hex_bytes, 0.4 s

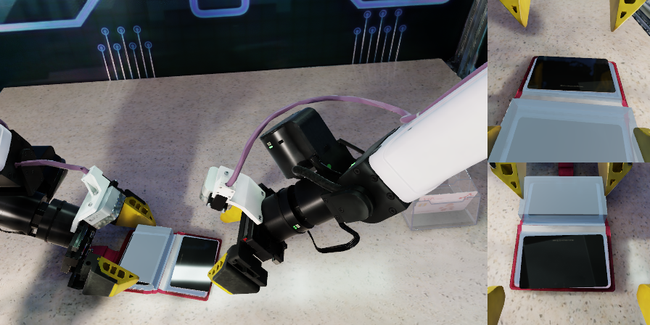R -44 448 343, -76 64 9, 12 0 99, 95. L -165 468 352, 88 46 -7, -7 -1 -100, 93. Camera 495, -2 66 75, 100 4 0

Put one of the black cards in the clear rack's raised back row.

8068048047F9805800000800800800800800800100
